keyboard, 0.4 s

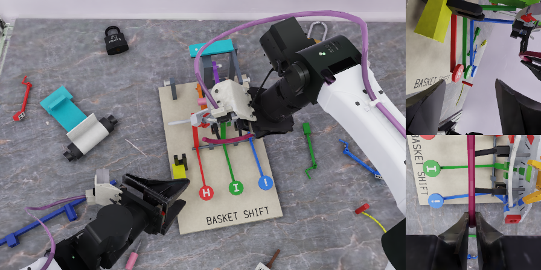R 92 677 323, -50 86 -4, -17 -5 98, 8. L -54 756 228, 49 40 77, 17 -91 37, 60. Camera 868, -1 91 42, 100 1 0

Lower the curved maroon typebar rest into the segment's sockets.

R> f2 w1 x8 L> x1
